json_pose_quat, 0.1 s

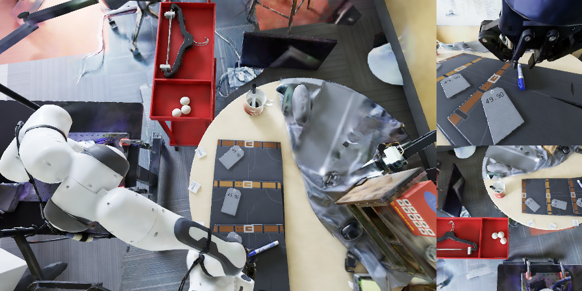R 686 -362 101, 52 24 -82, 41 -91 0, 32. Camera 559 -212 1197, 0 24 -97, 100 0 0
{"arm": {"position": [0.686, -0.362, 0.101], "rotation": [0.064, -0.933, -0.197, -0.294], "gripper": 0.032}}

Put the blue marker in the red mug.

{"arm": {"position": [0.690, -0.364, 0.098], "rotation": [0.058, -0.935, -0.189, -0.293]}}
